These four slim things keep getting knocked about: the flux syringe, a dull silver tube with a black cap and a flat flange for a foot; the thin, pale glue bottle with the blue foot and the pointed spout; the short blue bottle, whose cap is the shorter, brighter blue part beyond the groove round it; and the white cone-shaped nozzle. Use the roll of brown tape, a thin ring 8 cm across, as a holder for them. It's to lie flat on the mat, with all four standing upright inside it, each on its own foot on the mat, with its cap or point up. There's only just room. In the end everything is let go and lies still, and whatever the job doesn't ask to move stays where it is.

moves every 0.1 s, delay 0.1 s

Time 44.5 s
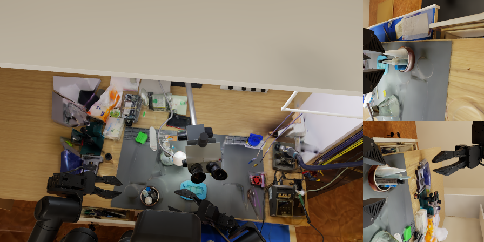C564 R497799304412530537539501592059e591755204 L446786312569572502497500600028e385755228

hold
hold
hold
hold
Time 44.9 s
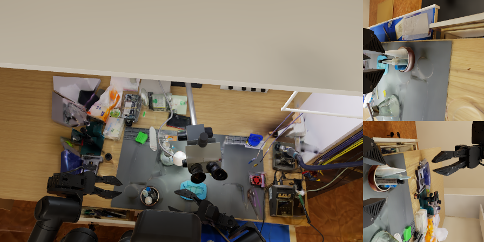C564 R497799304412530537539501592059e591755204 L446786312569572502497500600028e385755228

done
